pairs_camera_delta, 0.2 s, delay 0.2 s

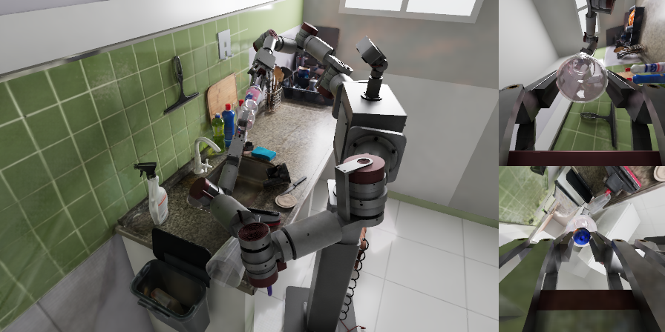R 30 -314 1226, -21 80 -56, 84 44 31, 26. L -14 -167 1129, 21 -80 56, -9 56 82, 58. Camera 1040, 0 -83 -56

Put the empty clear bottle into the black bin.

R: position x=+0 y=+0 z=+0 grip=-26 | L: position x=+0 y=+0 z=+0 rotation rx=+0.0 ry=+0.0 rz=+0.1 grip=-41
